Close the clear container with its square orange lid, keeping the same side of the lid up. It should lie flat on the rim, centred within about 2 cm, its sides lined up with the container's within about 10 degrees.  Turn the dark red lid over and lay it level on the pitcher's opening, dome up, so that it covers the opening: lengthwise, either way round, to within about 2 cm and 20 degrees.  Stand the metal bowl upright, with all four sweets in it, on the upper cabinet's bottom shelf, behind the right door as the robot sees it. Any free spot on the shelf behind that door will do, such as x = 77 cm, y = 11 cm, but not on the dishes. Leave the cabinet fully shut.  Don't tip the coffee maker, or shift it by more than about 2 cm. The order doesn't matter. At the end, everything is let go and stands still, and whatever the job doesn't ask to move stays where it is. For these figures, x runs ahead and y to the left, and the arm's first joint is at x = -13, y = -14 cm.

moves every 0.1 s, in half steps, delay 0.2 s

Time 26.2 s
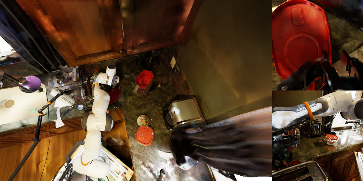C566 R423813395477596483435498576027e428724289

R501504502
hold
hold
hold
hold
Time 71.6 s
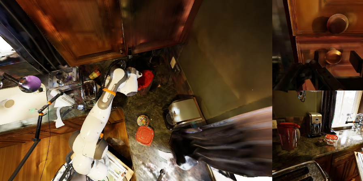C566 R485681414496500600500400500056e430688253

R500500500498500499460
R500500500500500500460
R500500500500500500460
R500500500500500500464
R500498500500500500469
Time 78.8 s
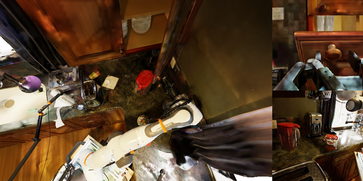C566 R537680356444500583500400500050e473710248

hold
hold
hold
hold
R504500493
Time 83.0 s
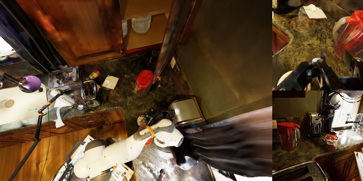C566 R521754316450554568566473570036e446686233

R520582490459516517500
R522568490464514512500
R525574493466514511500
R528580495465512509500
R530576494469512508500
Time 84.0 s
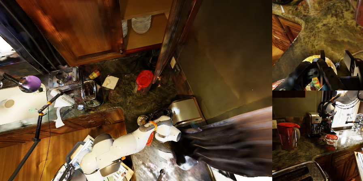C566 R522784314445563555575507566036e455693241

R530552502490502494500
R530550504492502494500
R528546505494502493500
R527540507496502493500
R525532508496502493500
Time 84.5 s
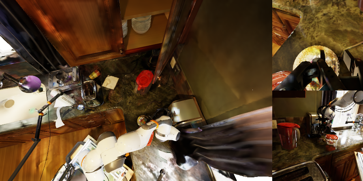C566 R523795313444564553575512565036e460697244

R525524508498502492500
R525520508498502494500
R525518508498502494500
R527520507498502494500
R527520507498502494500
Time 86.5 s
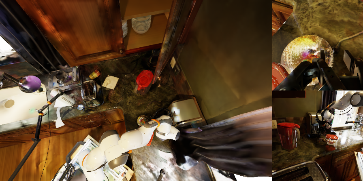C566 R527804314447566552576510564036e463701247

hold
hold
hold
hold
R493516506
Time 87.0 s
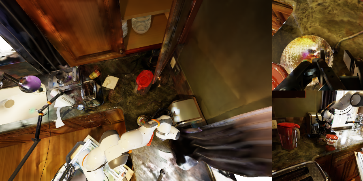C566 R527804315447566552576510564036e463701248

R489528511
R487534514
R487538514
R487534512
R489530511
R489524511
R489522511
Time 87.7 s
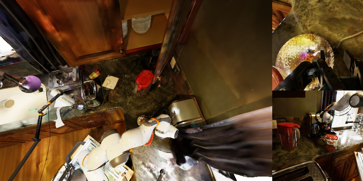C566 R525809317446567551576512564036e464703249

R490518509
R490516509
R489516507
R489512507
R489510505
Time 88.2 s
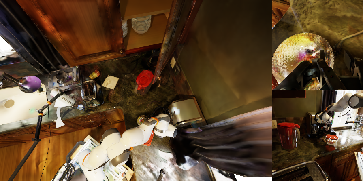C566 R524813318446567550576513564036e465704250

R491508504
R492506502
R492504502
R492504502
R492504502
R492504500
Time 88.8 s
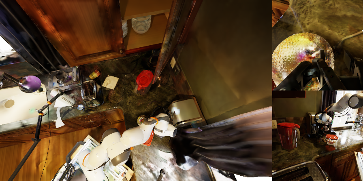C566 R524814319446567550576513564036e465704251

R494500500502500499464
R497498497502500499464
R499494498499502498466
R501494498499502498475
R499494498500500500483
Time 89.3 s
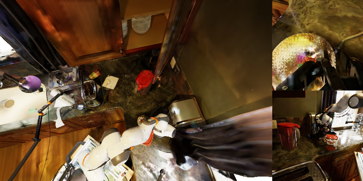C566 R523815319446566552576511564021e465704251

R498494499500500500492
R498496499500500500492
R498496499500500500492
hold
hold
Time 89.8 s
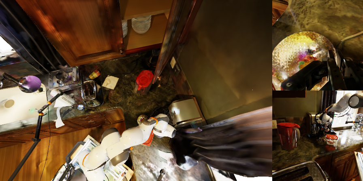C566 R523814319447567552576511564008e464704251

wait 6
R497498505
R494496508
R484490519
R477484529
R469470539
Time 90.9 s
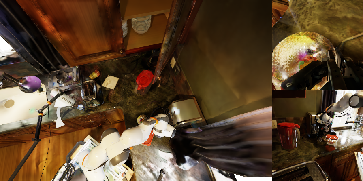C566 R522814319447567552576511564008e463703251

R465456547499504502492
R465432555499514502492
R464412559499522502492
R464392561499534502492
R463378562499542502492
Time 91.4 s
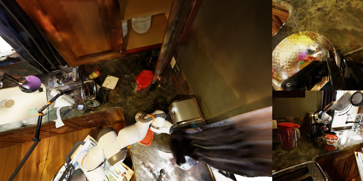C566 R518808327448567553576510564008e459699251

R460370560499548504492
R459366556499552504492
R459366554499552504492
R459366554499554504492
R460366554502554506492
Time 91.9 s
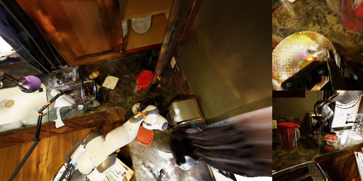C566 R513786340463568564590509543008e445688243

R462368553502554506492
R464368553502552506492
R469370554502552506492
R471370555499550504492
R473372555499550504492
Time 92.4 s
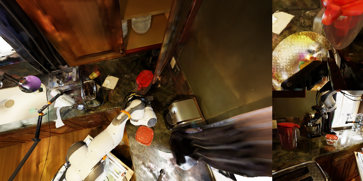C566 R507761351486567573599509511008e430681232

R479374561505542503492
R483374567509538502492
R493376574515528502492
R501376582517520502492
R510376591519512501492
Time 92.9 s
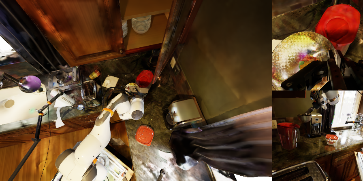C566 R502737362507564577598509484008e422679225

R518378599518510499492
R529382608520510499492
R535386617520508499492
R543390623520508499492
R550392625520508497492
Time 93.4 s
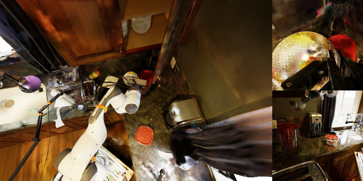C566 R501714374514553584597509478008e422679228

R557394630520508497492
R560396633522506498492
R559398637522504498492
R560400639522502498492
R549406644522500498492
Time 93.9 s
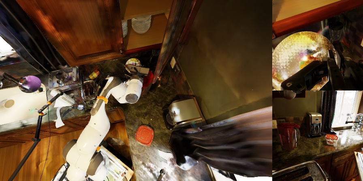C566 R507694390518542589597509476008e428683240

R537412646522498498492
R515432641521496501492
R498448633519496501492
R497468604513496503492
R489480590511496503492
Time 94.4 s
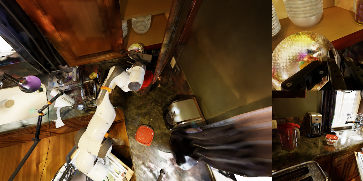C566 R510678410519530594597508477008e436692257

R489490575509496502492
R487494568507498502492
R495498551
R495504545
R500506539
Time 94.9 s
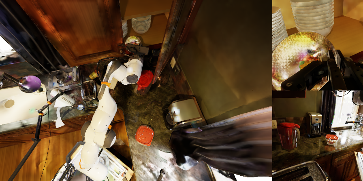C566 R505674423517524596598509480008e439701268

R500508537501500504492
R499510535
R500514531
R503514526
R502514524
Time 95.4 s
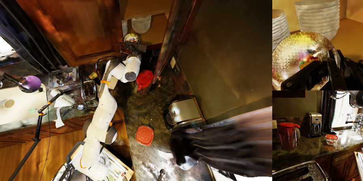C566 R503674428517522596598509481008e440705273

R502514524
R502514524497498505492
R505516519
R508516516
R511516511
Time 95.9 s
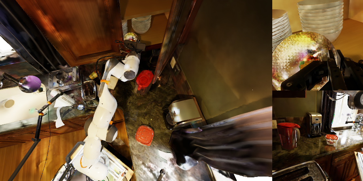C566 R501674430516522596598509482008e440708276

R511514510
R511514510
R511514510
R512508507
R509498504
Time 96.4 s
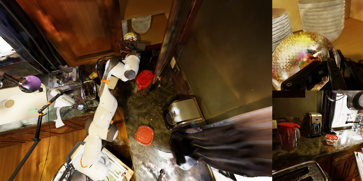C566 R501676431515524596598510482008e441711277

R506486498
R501482496
R498484494
R499492496
hold
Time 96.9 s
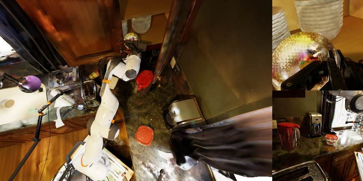C566 R502676432516523596598511482008e442714279

R500504500
R498504501
R498504501
R500504500
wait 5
R498506499
R497512497
R497514497
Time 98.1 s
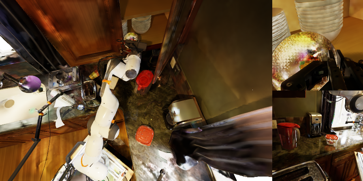C566 R502676432515523596598511482008e442714279

R497512495
R496508493
R496506491
R496504491
R496506491
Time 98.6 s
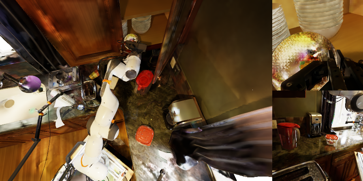C566 R503680433516524596598512481008e442713278

R496506493
R498506492
R498506492
R498506494
R498506494
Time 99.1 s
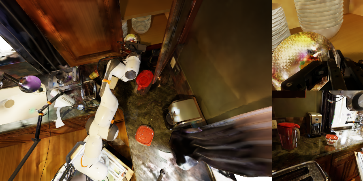C566 R502680432516524596597512481008e441711277

R500506494
R500506494
R501506496
R500500500500500500492
R500500500
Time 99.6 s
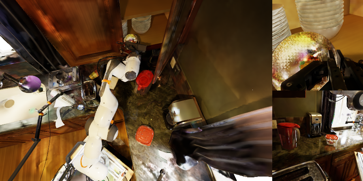C566 R502679432515523596598511482008e441709276

hold
hold
R501500502500500500514
R501500502500500500514
R501500502500500500514
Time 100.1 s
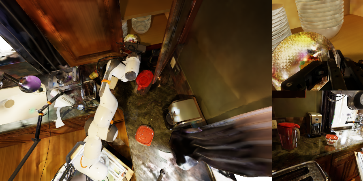C566 R502679432515523596598511482008e440709276

R501496502502500499506
R500492500
R500492500
R500492500
R500492500
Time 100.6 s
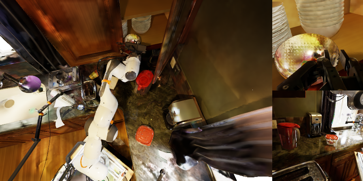C566 R502680432515523596598511482022e440709276

R500492500
R500494500
R501496502
R500492500
R499490498
R498482494
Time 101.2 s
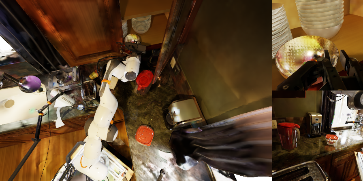C566 R502680432515523596598511482022e440709276

R499478490
R496474478
R495474466
R493478458
R492488455
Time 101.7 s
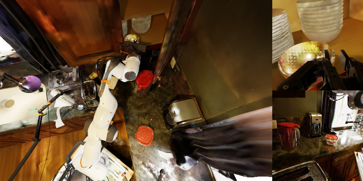C566 R502675430516521597598511482022e440707275

R490494455494500502500
R491502459494500502500
R491508467
R493510473
R495510474
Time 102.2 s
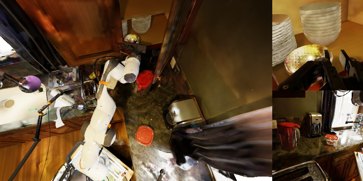C566 R501670424515520597598511482022e438701269

R497508474
R497506474
R498506476
R499508480
R500510485
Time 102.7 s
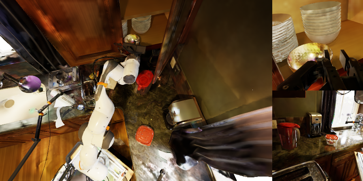C566 R500669420515521597598511483022e437697265

R501512489
R502512491
R502512493
R502510493
R502508493
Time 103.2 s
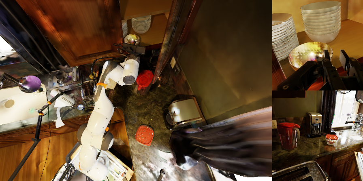C566 R499669419515522596598511482022e436696264

R501504496
hold
hold
hold
hold
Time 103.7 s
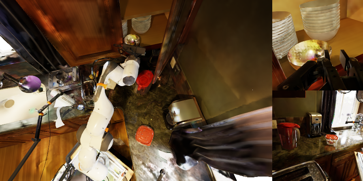C566 R500670419515522596598511482022e436695263

hold
R498498486500500500478
R496498470500500500478
R493498442500500500481
R489496418498500501489
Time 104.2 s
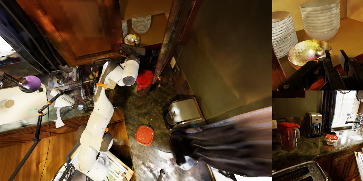C566 R500670418515522596598511482015e435694261

R485498411
R482500399
R482506393
R485510390
R490512416
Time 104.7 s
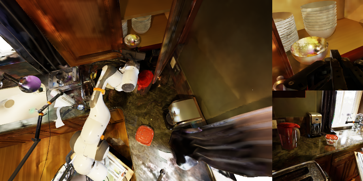C566 R499668406515521596598511482000e431687250

R494512415
R495510412
R501510402
R500506423
R506504420
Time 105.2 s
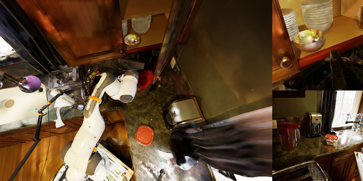C566 R497669390516522596598511481000e425681236

R511502416498494501500
R519502406500492500500
R516500427500492500500
R522496426500490500500
R526496425500486500500
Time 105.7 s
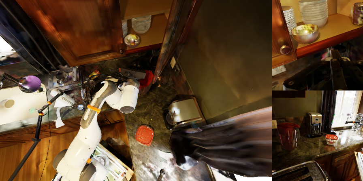C566 R500670376516522596598510481000e420679225

R536496418501482498500
R531494436502486499500
R537492438501484498500
R540490440503480497500
R551490435503476497500
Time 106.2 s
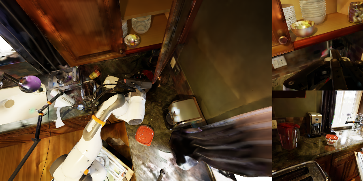C566 R505671362510521597599509487000e418678218

R542490449503482497500
R554486455503482497500
R560482461503480495500
R574480460502478493500
R597482474504478493500
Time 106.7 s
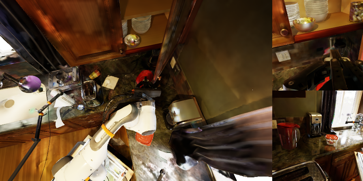C566 R512672350500520598600508498000e420678216

R610484492502476493500
R610488510502476491500
R599494536500478492500
R582496553497480490500
R565498559496482491500
